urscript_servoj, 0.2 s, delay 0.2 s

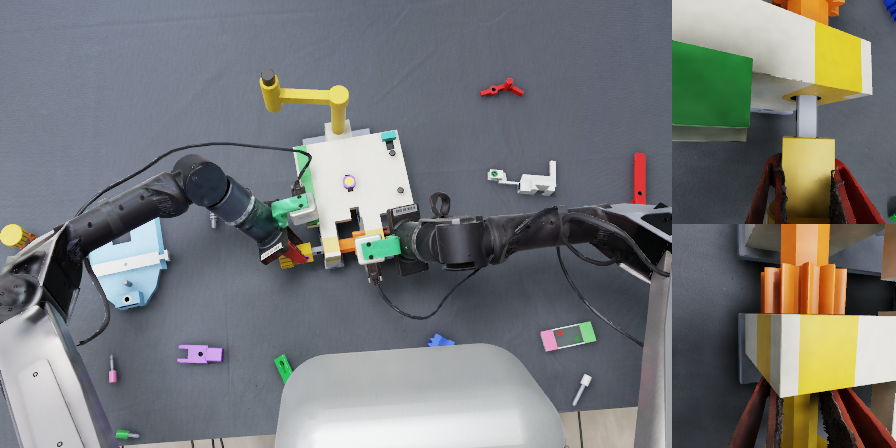R joints 16 148 -56 -46 -73 -4, 394 -68 71, 30 33 -90, 94 8 34, 18. L joints -19 149 -92 -21 62 31, 385 87 68, -35 -55 -75, -88 -7 47, 24. Camera 169 47 1035, 26 -3 -97, -10 -99 0
servoj([0.2792, 2.5874, -0.9761, -0.7989, -1.2720, -0.0634]) # right
rq_move(209) # right
servoj([-0.3286, 2.6031, -1.5994, -0.3622, 1.0845, 0.5441]) # left
rq_move(194) # left

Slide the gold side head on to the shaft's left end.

servoj([0.2802, 2.5924, -0.9767, -0.7978, -1.2834, -0.0579]) # right
rq_move(214) # right
servoj([-0.3326, 2.6116, -1.5997, -0.3531, 1.0869, 0.5255]) # left
rq_move(201) # left
